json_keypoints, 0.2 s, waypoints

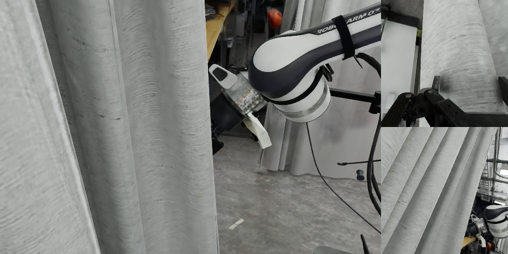R 532 -134 337, 61 38 -69, -52 85 0, 74. Camera 307 372 736, 31 -80 -51, -93 -36 0
{"arm": {"points": [458.5, -178.8, 419.7, 556.7, -173.7, 336.4, 507.9, -93.4, 336.8]}}

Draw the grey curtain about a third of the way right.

{"arm": {"points": [468.4, -200.9, 421.8, 554.5, -179.2, 336.7, 526.1, -133.3, 336.8]}}
